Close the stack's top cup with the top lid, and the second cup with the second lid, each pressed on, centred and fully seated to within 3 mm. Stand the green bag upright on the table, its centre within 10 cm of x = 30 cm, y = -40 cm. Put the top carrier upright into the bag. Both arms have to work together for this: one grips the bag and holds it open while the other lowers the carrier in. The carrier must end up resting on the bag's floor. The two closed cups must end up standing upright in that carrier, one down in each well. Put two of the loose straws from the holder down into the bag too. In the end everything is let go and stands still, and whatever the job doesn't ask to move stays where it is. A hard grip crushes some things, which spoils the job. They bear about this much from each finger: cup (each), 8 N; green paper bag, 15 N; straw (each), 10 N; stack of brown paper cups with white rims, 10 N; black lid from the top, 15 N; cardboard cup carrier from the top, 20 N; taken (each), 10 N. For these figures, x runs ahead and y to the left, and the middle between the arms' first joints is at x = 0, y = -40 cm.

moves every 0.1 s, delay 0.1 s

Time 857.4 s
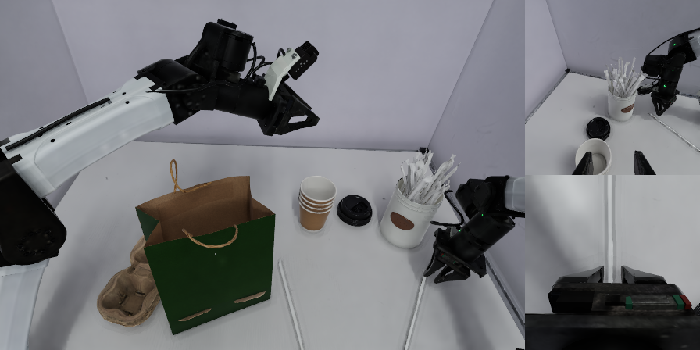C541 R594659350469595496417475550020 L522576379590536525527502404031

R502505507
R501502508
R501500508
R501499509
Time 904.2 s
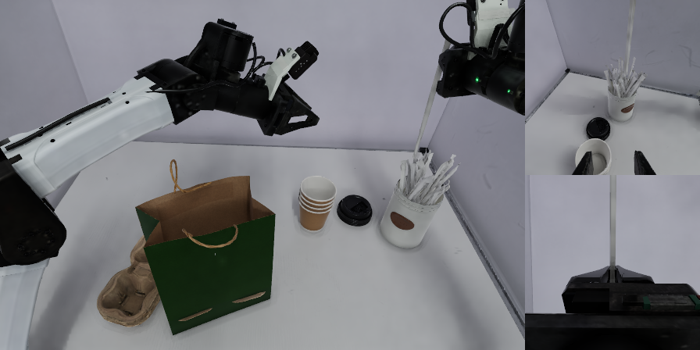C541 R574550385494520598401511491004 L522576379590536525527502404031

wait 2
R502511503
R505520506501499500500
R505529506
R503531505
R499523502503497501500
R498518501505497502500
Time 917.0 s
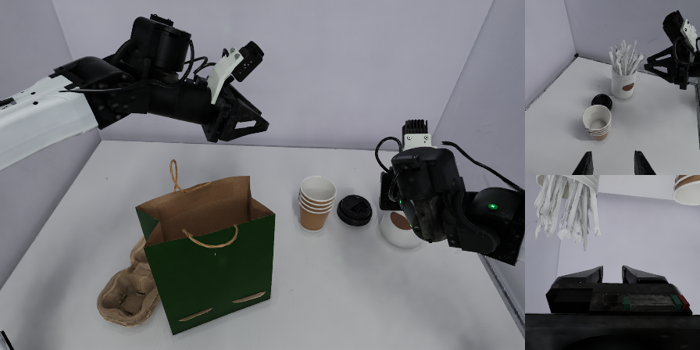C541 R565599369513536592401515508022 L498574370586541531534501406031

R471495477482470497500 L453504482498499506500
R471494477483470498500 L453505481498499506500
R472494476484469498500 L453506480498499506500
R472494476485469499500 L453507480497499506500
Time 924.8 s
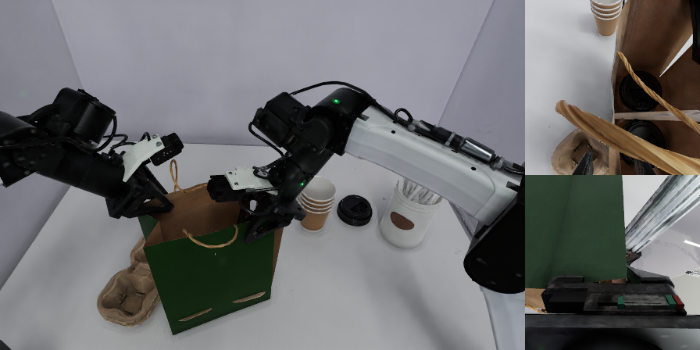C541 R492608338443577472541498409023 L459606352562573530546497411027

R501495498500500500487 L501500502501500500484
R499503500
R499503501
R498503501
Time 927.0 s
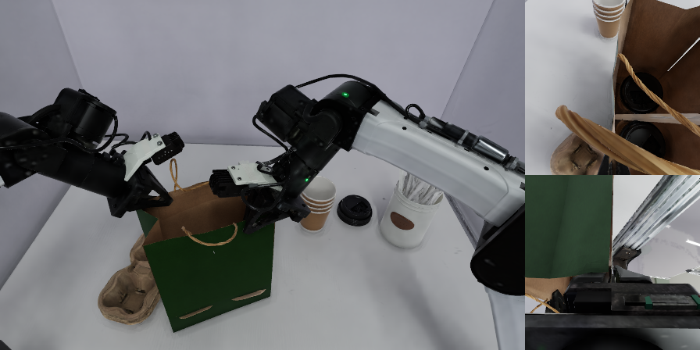C541 R493605337443577473541498409003 L459606353562573531547498412003

hold
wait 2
R503495502 L503494501
R506490503 L506488503
R511486505 L511484505
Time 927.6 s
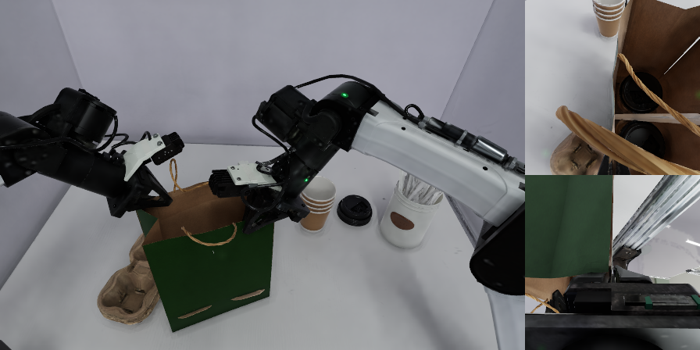C541 R493605337443577473541498409003 L459605353561573530547498412003

R516482504 L516482508
R523485506 L522485510501500497500
R527489506 L526490512501499496500
R529492506 L528494513500499496500
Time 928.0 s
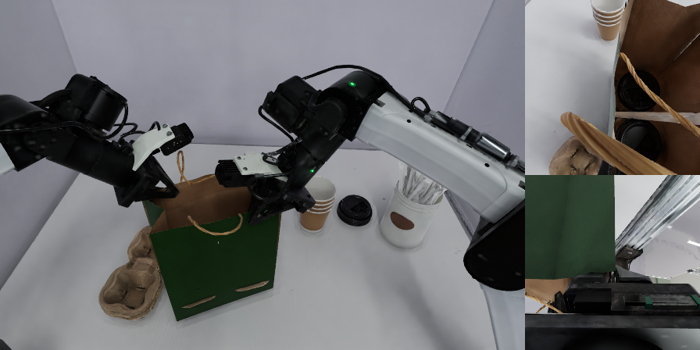C541 R496603340443578474540499408003 L463602355560574530546499411003

R532492505 L529494513500499496500
R526492500 L522493510500498496500
R525490498 L522492509500498495500
R524487496 L520492508500498494500
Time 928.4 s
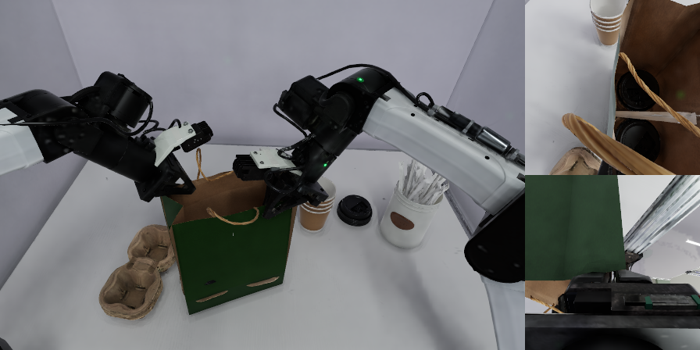C541 R501605345443578473540497408003 L469603358558576529546499411003

R525486496 L521490508501499494500
R523488495 L519493507501499494500
R519491493 L516495506501499494500
R516493493 L513497504501500494500
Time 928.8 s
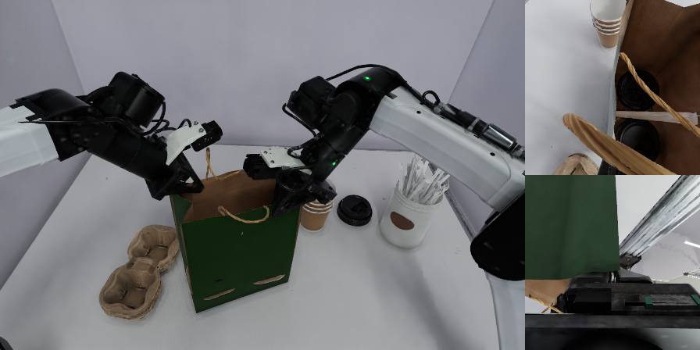C541 R505605346443578473541497409003 L472604360558576530547499412003

R514493493 L512496504501500494500
R513496495 L512499504501500494500
R513499495 L511502504501500494500
R512502495 L511505503501500494500
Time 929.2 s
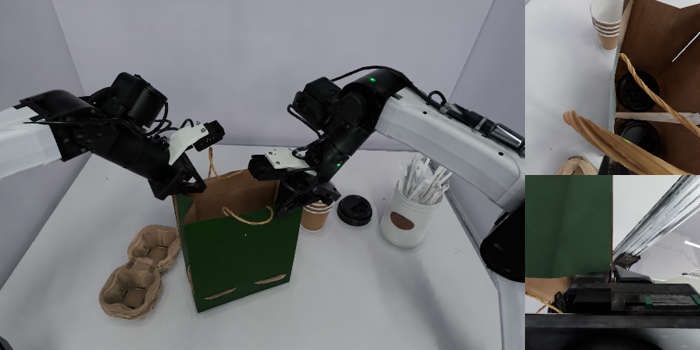C541 R506605346442577473542499409003 L473604360558576530547499412003

R512502495 L510505502501500495500
R511502495 L510504501500500495500
R510502494 L508504500499500496500
R510502494 L508505499499500496500
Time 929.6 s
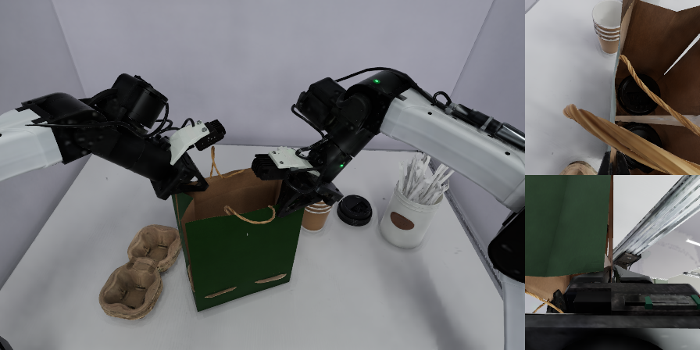C541 R507605346441576473541500409003 L474604361559574532547500412003

R510502494 L508505499499500496500
R510502494 L508505499499500496500
R509502494 L507504499498500497500
R508502495499501497500 L506505498498500497500
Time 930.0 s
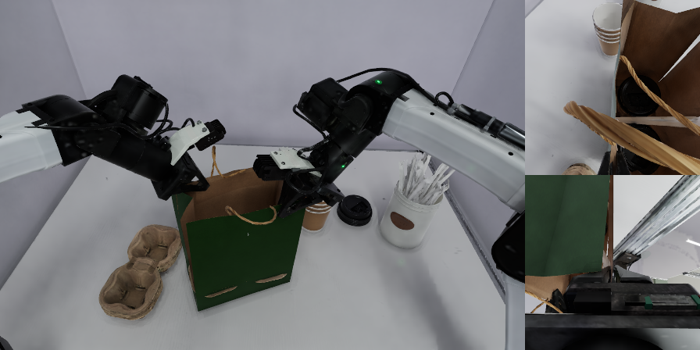C541 R507605346441576473541501409003 L474604362560573532547501412003

R506502496499501497500 L505505499498500497500
R505502497499501497500 L505505499498500498500
R504501498 L504504498498501498500
R503501498 L503504498
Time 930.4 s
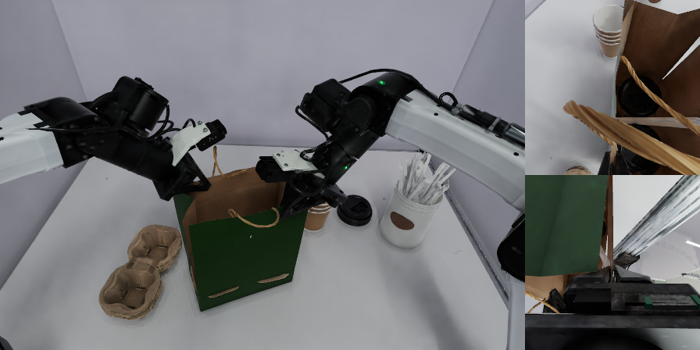C541 R508605346441576474542501409003 L475605362561572533547500412003

R502501499 L503503498
R502501499 L503503498
R501501499 L502503498
L502503498
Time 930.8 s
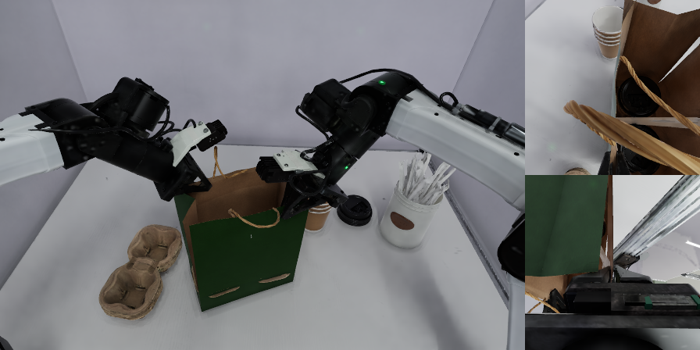C541 R509605346441577474542501409003 L475605362561572533547500412003

L502502498
L501502498
L501502498
R500499501 L500501499
R498498503 L498500501
R497497505 L496499503
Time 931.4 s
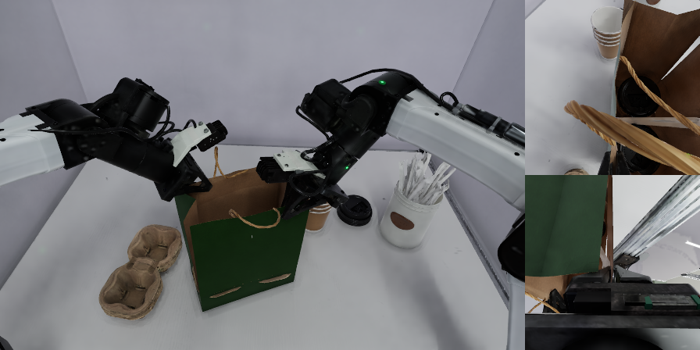C541 R509605345442577474541500409003 L476605362562572532547499412003

R493495507 L493496505
R490495509501500503528 L490494505501499502527
R490495508501500504528 L490494505501498502527
R490495507501500504519 L490494505502498502519
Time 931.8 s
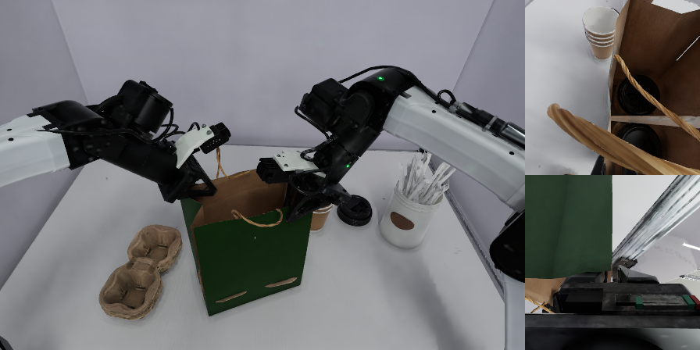C541 R510605345446579472541496409020 L478606361564572527544495411019

R489494507502500505500 L489491507503497502500
R489494507502500505500 L489491508504497502500
R489495507502500506500 L488491508504497503500
R489495507502500506500 L489491508504497502500
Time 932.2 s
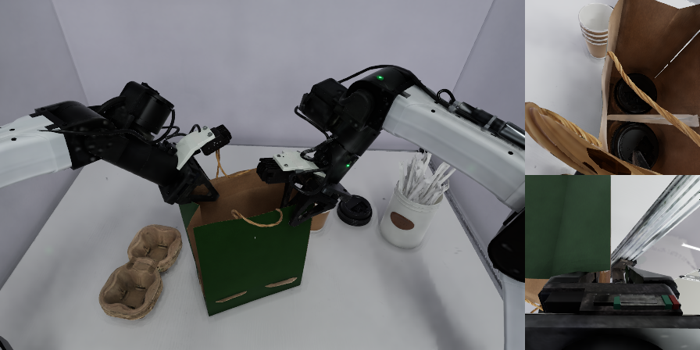C541 R511605345446579472540495409030 L478607360564572526544493410029

R490495505502500505500 L491491508504497502500
R500485507500503508500 L485482502504497501500
R510474508497507511500 L479474496504498501500
R520465509495511514500 L473466490
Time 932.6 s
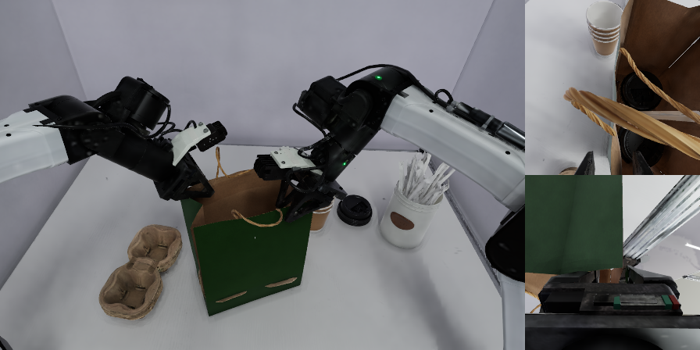C541 R509605347443578474540499408030 L475605361562573528546495411029

R528457510495514515500 L470461486
R523462501497510512500 L479472487
R512469495499505510500 L489486489
R504482491499501506500 L498500491497502500500
